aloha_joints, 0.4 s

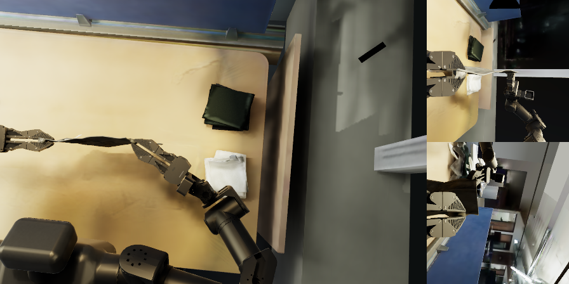R joints -46 -106 83 -134 -65 -44 24, 356 -166 375, 46 89 7, 88 -47 12, 9. L joints 2 59 11 -128 55 28 -62, 345 125 319, 7 -97 -23, -100 -8 1, 9. Camera 249 -408 1435, 13 1 -99, 9 -100 0
[0.031, 1.036, 0.196, -2.228, 0.963, 0.493, -1.083, 0.09, -0.810, -1.855, 1.446, -2.345, -1.137, -0.765, 0.410, 0.08]

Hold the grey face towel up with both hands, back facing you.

[0.019, 1.124, 0.254, -2.275, 0.987, 0.585, -1.066, 0.00, -0.756, -1.689, 1.549, -2.212, -1.102, -0.913, 0.406, 0.00]
